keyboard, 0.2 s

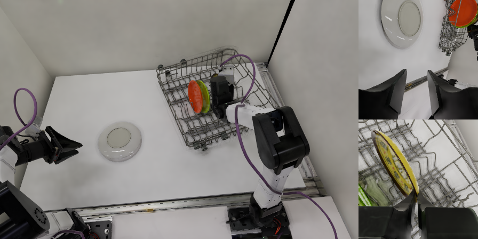R 196 728 619, 32 41 85, 94 -22 -25, 3. L -377 680 342, 53 58 62, 55 -79 27, 39. Camera 846, -2 83 56, 100 2 0

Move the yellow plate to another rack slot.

R> f6 s1 x3
